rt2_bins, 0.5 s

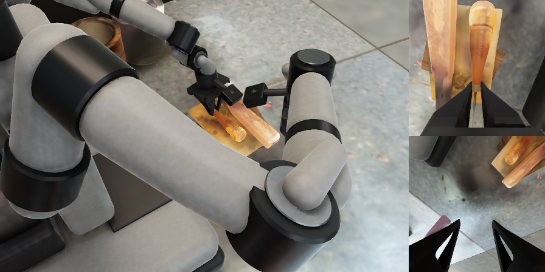R 412 -164 320, 3 -7 -100, 71 70 -2, 61. L 393 111 131, 3 -25 -97, -98 -18 1, 16. Camera -3 -469 947, 32 51 -80, 84 -54 -1

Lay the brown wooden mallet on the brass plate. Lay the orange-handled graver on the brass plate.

0 128 128 128 128 128 128 81 128 124 114 128 128 128 255
